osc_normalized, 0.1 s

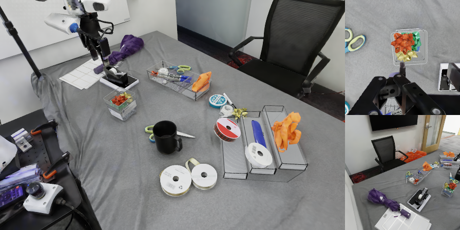R 446 8 273, 1 2 -100, -21 98 2, 64. Camera 276 -715 625, 39 62 -68, 81 -59 -7

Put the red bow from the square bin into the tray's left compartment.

[0.010, -0.031, -0.087, -0.008, 0.004, 0.018, -0.48]
